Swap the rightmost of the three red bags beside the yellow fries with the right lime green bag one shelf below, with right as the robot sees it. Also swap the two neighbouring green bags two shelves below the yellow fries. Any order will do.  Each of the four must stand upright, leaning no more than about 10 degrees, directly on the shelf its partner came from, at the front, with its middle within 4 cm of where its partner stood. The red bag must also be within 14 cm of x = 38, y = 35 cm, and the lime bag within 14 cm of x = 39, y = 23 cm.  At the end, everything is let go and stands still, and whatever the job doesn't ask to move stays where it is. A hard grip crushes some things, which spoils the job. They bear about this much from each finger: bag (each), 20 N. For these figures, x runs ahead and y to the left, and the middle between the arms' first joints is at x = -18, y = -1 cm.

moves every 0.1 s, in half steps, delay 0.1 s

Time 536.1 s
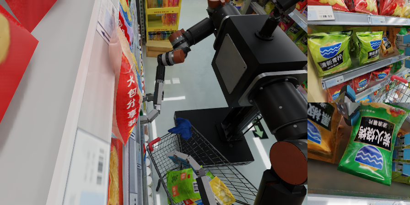C556 R477684369401510504506528596088e547675472 L522680266408538490477467592144e589686243

R524500500
R524500502498504502500
R524502504
R526502502500504502500
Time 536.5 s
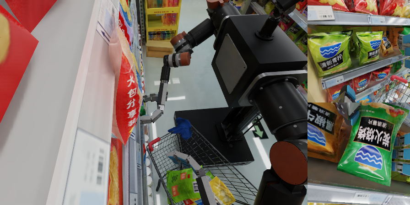C556 R483684370401508506508529595087e552679472 L522680266408538490477467592144e589686243

R524500504
R524500502500504500500e507512509
R524502504e505512511
R522500504500504502500
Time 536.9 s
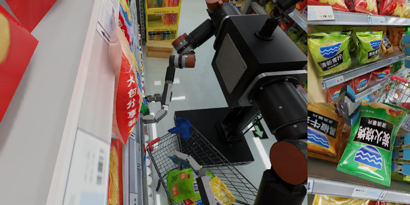C556 R488684370401508510511529595087e555682472 L522680266408538490477467592144e589686243

R522502504
R524500504500504500500
R514500503
R514500501e491502513
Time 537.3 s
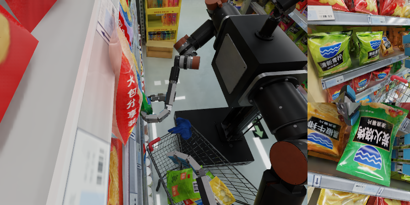C556 R492684371401507513514529595087e558684472 L522680266408538490477467592144e589686243

R516500504500502500500e489502515
R512500503
R514500501500502502500
R514500503500504500500
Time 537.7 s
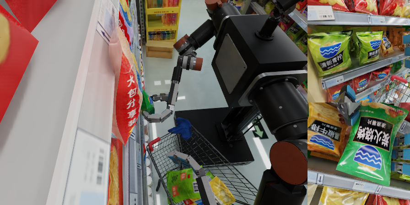C556 R495684372401507514516529594087e558685474 L522680266408538490477467592144e589686243

R512502503e495502506
R510500501e489500511
R508498503502502502500
R508498503
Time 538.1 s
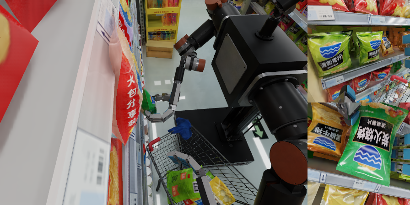C556 R497684373402507516518529594087e559686474 L522680266408538490477467592144e589686243

R508498501
R508498501
R506498501500502500500e493500505
R504498500e489498507
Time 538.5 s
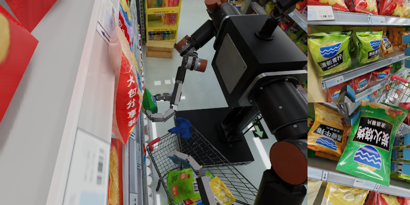C556 R499684373402508517519529594087e560686474 L522680266408538490477467592144e589686243

R506492501
R510488503500502502500
R508488503
R506492501
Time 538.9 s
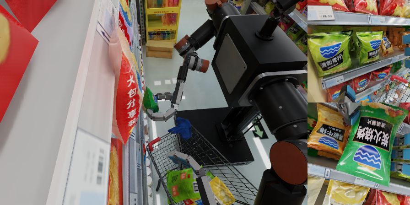C556 R500682373402507518519529594087e559686474 L522680266408538490477467592144e589686243

R502496500
hold
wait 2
R511534515499496494500e512520523
R541610552498488482500e543558576
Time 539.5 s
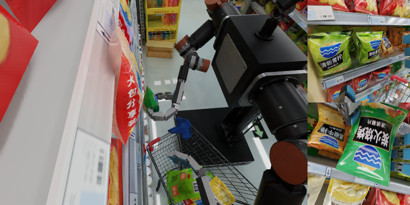C556 R501684374402508516518529594087e562689478 L522680266408538490477467592144e589686243

R576660586497484474500e573578618
R575630576498488478500e569558601
R535558536501496490500e534524545
R505512509
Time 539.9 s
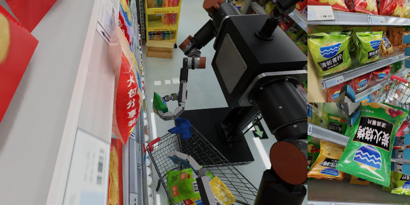C556 R514708387403522508514528595087e571698493 L522680266408538490477467592144e589686243

hold
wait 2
R497512508e501502510
R487544529502498500500e501506534
R472580560506498501500e500508564
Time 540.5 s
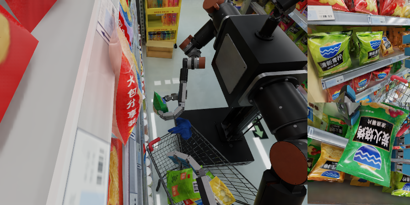C556 R512712390402521507513528595087e572699498 L522680266408538490477467592144e589686243

R461606593506502499500e501508589
R456614618506506499500e508504601
R457612636506510499500e512498604
R458596639506512499500e515492596
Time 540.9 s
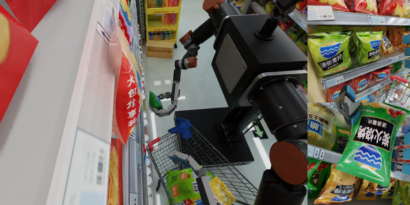C556 R504734413403520511516524596087e573700515 L522680266408538490477467592144e589686243

R466574621506512501500e513490576
R480544578504510500500e510492547
R493518531e504496517
R499502506
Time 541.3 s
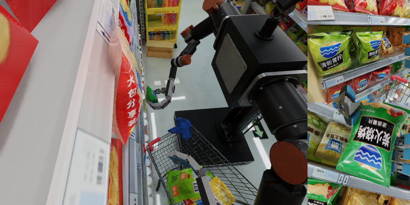C556 R499744430404520518522522595087e575699527 L522680266408538490477467592144e589686243

hold
hold
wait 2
R496500500502500498500
R492500499502500496500
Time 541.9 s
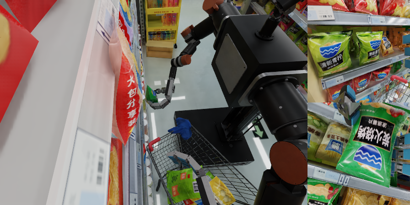C556 R499744430404520518522521595087e575699527 L522680266408538490477467592144e589686243

R484498498501500492500
R480498500503502490500
R476496500505502490500e486500477
R474498498503502488500e482498474
